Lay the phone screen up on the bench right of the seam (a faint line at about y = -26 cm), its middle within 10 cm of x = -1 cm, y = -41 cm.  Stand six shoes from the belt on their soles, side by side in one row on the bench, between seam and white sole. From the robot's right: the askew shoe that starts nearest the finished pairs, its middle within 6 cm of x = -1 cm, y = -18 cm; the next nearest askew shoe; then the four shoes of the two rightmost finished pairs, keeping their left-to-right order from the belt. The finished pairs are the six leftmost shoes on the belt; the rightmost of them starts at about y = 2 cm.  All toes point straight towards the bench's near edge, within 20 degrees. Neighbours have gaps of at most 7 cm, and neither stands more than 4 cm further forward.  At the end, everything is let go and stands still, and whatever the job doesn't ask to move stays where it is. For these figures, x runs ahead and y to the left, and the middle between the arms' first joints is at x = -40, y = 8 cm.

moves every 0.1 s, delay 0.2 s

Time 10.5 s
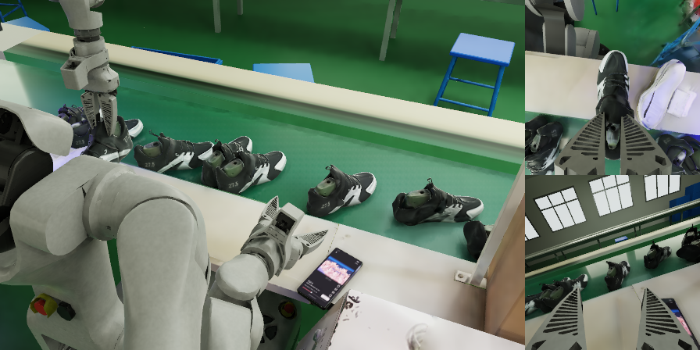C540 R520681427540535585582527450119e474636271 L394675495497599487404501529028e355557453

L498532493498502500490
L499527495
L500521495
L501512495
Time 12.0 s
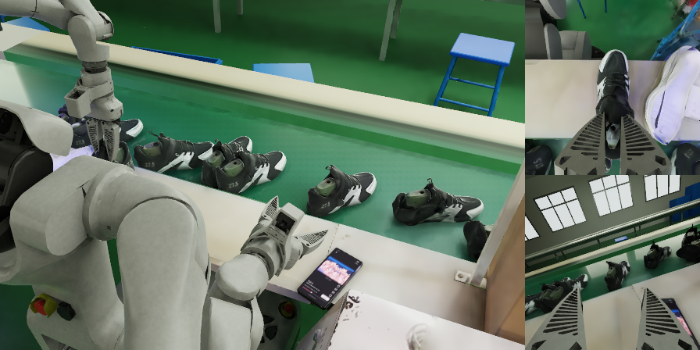C540 R520681427540535585582527450119e474636271 L392692492494599484407501537028e355566458

hold
L500500499500501500531
L500499500500500500531
L500494502500500500522
L501489504
L503477509
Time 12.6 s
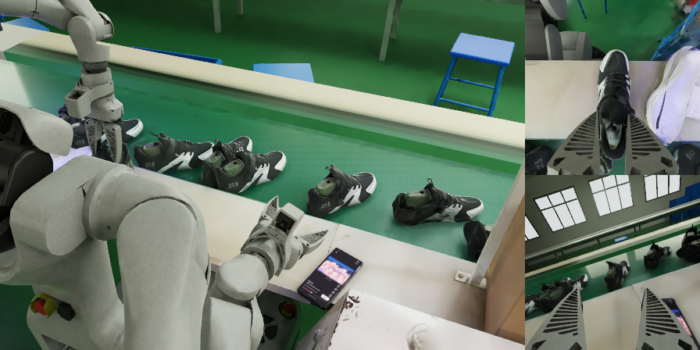C540 R520681427540535585582527450119e474636271 L392692492495599484407501537054e355566458

L504467512501498500500
L507465517504491498500
L509466519507484497500
L512473521510473494500
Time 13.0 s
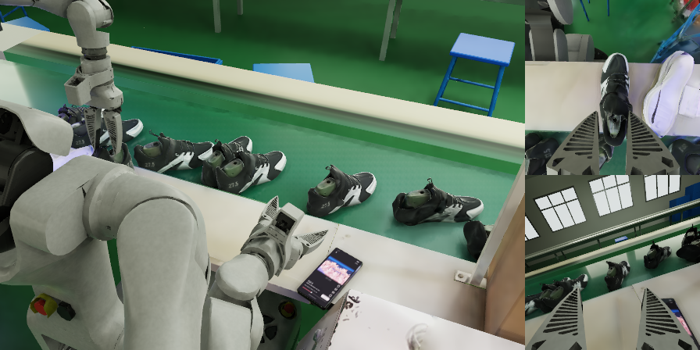C540 R520681427540535585582527450119e474636271 L394683494496598483406502534056e357562456

L515481521511466492500
L516486521508461492500
L517489521505459492500
L515494521502458493500
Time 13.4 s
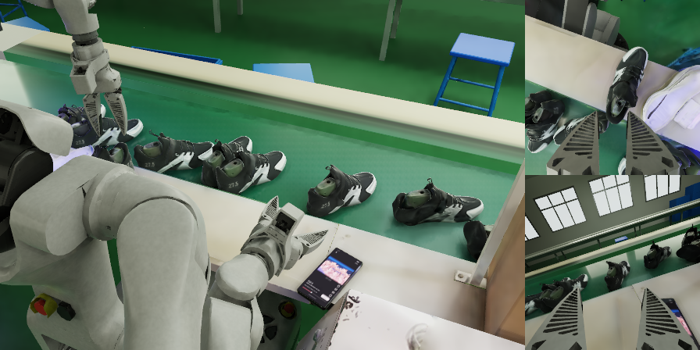C540 R520681427540535585582527450119e474636271 L398675501508600495400508494056e349555449

L515496520500458493500e483503493
L513501520498458494500e488507499
L512506517496457494500
L510512517494458496500
